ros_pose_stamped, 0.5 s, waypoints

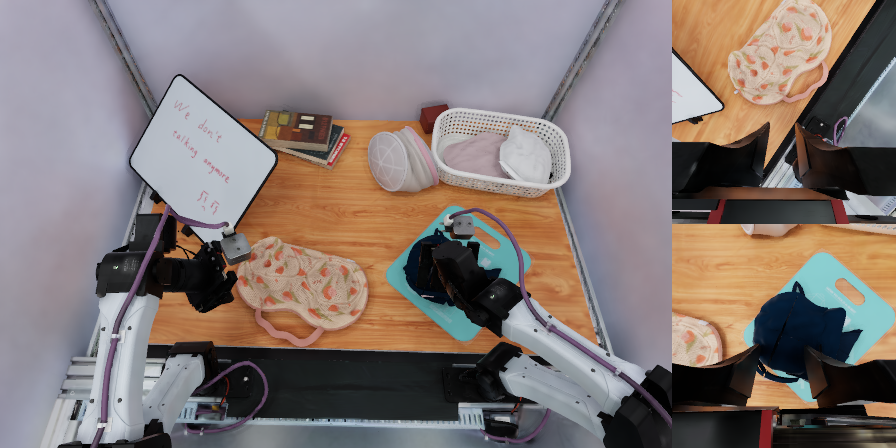R 231 -198 100, 78 6 -63, 3 -100 -6, 70. L 136 240 190, 32 -55 -77, -86 -51 1, 37. Camera -172 12 955, 51 2 -86, 2 -100 -1
right_pose: {position: {x: 0.2310, y: -0.1976, z: 0.1000}, orientation: {x: -0.901, y: -0.001, z: -0.431, w: 0.035}}
right_gripper: {position: 0.0698}
left_pose: {position: {x: 0.1364, y: 0.2396, z: 0.1902}, orientation: {x: 0.819, y: -0.464, z: 0.292, w: 0.170}}
left_gripper: {position: 0.0365}

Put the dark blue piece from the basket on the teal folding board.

right_pose: {position: {x: 0.2222, y: -0.2161, z: 0.1622}, orientation: {x: -0.905, y: -0.001, z: -0.426, w: 0.008}}
right_gripper: {position: 0.0722}
left_pose: {position: {x: 0.1357, y: 0.2393, z: 0.1906}, orientation: {x: 0.820, y: -0.463, z: 0.289, w: 0.172}}
left_gripper: {position: 0.0376}
